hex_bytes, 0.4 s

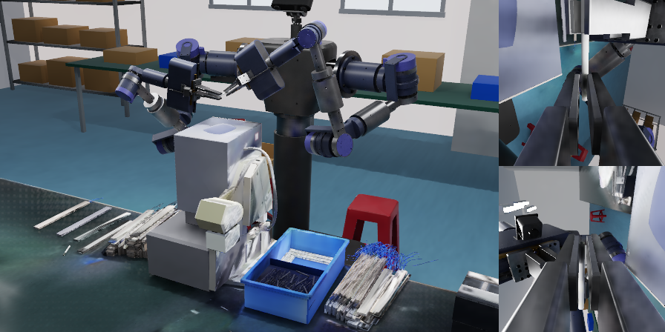R -99 366 1629, 87 14 -47, -12 99 7, 5. L -62 358 1658, -73 57 39, -50 -82 27, 5. Camera 899, 0 34 94, 100 0 0

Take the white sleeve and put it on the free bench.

8048178007F380180BFFF7F08188127F97FB812BB3
